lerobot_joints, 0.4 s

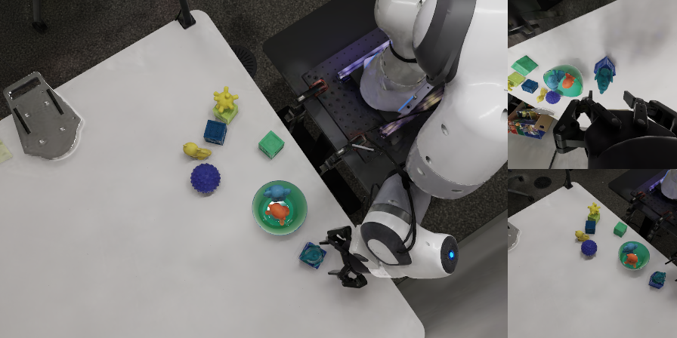R joints 38 22 3 -138 -72 149 124, 401 274 151, 42 -27 -87, 31 94 -14, 74. Camera 548 164 1212, -11 -16 -98, -83 56 0
{"j1.pos": 38.0, "j2.pos": 22.2, "j3.pos": 3.2, "j4.pos": -137.5, "j5.pos": -71.9, "j6.pos": 148.6, "j7.pos": 124.3, "grip.pos": 84}

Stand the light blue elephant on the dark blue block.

{"j1.pos": 16.4, "j2.pos": 12.0, "j3.pos": 3.5, "j4.pos": -150.8, "j5.pos": -42.2, "j6.pos": 162.9, "j7.pos": 87.4, "grip.pos": 47}
